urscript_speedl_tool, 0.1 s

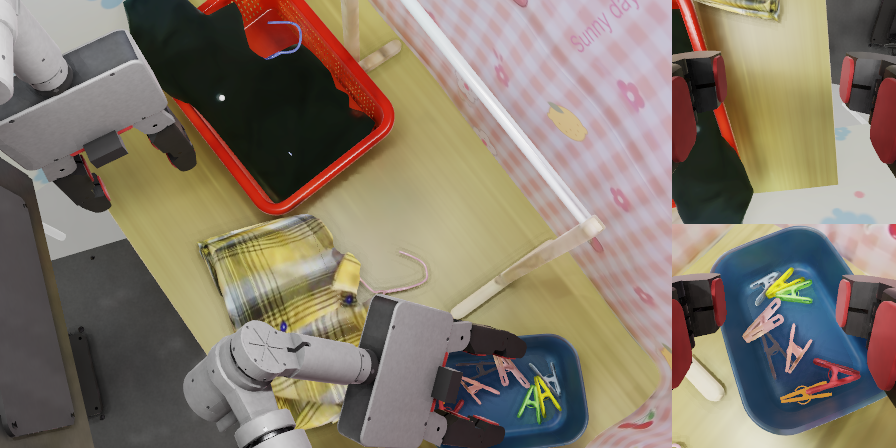R 237 1067 -24, 70 70 -11, -27 13 -95, 106. L -273 963 268, 4 100 -8, -91 0 -41, 106. Camera 1187, 0 98 20, 100 0 0

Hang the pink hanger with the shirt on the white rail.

speedl(in_tool([0.025, -0.010, -0.006, 0.02, 0.03, 0.02]), a=5) # right
rq_move(0) # right
speedl(in_tool([0.000, 0.000, 0.000, 0.00, 0.00, 0.00]), a=5) # left
rq_move(0) # left
